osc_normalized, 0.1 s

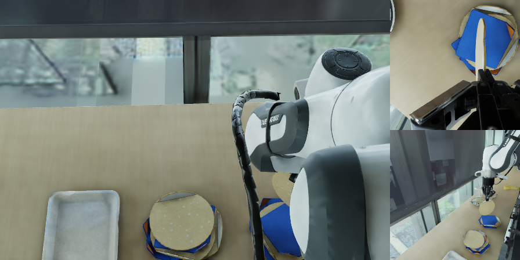R 537 -22 180, 0 0 -100, -81 59 0, 3. Camera -10 190 1211, 53 0 -85, -1 -100 0

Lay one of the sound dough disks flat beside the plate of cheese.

[0.000, 0.000, 0.000, 0.000, 0.000, 0.000, 0.93]
